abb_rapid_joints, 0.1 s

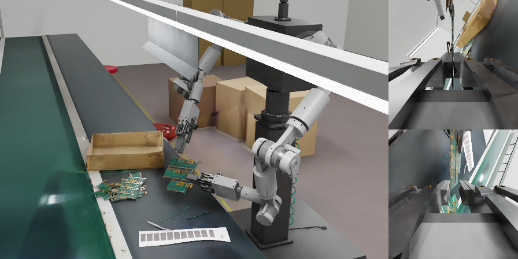R joints 126 -85 -122 -107 22 82 -71, 390 -9 188, 47 52 -71, 53 48 70, 18. L joints 44 68 51 -74 73 90 -98, 386 131 112, 63 -78 1, -40 -33 -86, 2. Camera 934 1677 917, -32 -88 -34, -94 34 0
T_ROB_R: MoveAbsJ [126.4,-84.8,-121.6,-106.9,21.8,82.4,-70.7], vmax, fine, tool0;
T_ROB_R: g_MoveTo 18.5;
T_ROB_L: MoveAbsJ [44.1,67.7,50.6,-74.0,73.2,90.1,-97.8], vmax, fine, tool0;
T_ROB_L: g_MoveTo 2.1;

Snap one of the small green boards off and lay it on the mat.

T_ROB_R: MoveAbsJ [120.2,-82.2,-124.3,-107.9,16.2,70.0,-68.6], vmax, fine, tool0;
T_ROB_R: g_MoveTo 20.5;
T_ROB_L: g_MoveTo 0.0;
